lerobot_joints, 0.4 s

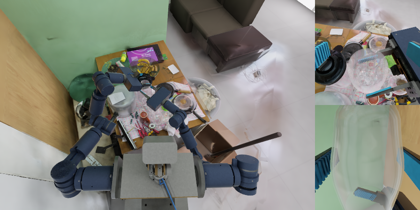R joints 127 -129 69 75 11 -38 -22, 558 71 378, 67 74 -1, -74 67 0, 67. L joints -153 -107 113 -91 -35 98 3, 557 69 475, 42 -69 -59, -85 -52 0, 90. Camera -85 18 1288, 49 -3 -87, -2 -100 2
{"right_j1.pos": 127.2, "right_j2.pos": -128.5, "right_j3.pos": 68.7, "right_j4.pos": 75.5, "right_j5.pos": 10.5, "right_j6.pos": -38.2, "right_j7.pos": -22.2, "right_grip.pos": 73, "left_j1.pos": -153.2, "left_j2.pos": -107.0, "left_j3.pos": 113.3, "left_j4.pos": -90.5, "left_j5.pos": -34.8, "left_j6.pos": 97.7, "left_j7.pos": 3.2, "left_grip.pos": 98}

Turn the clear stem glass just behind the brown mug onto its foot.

{"right_j1.pos": 130.9, "right_j2.pos": -128.4, "right_j3.pos": 67.6, "right_j4.pos": 77.2, "right_j5.pos": 8.0, "right_j6.pos": -41.9, "right_j7.pos": -16.9, "right_grip.pos": 28, "left_j1.pos": -153.2, "left_j2.pos": -107.0, "left_j3.pos": 113.3, "left_j4.pos": -90.5, "left_j5.pos": -34.8, "left_j6.pos": 97.7, "left_j7.pos": 3.2, "left_grip.pos": 98}
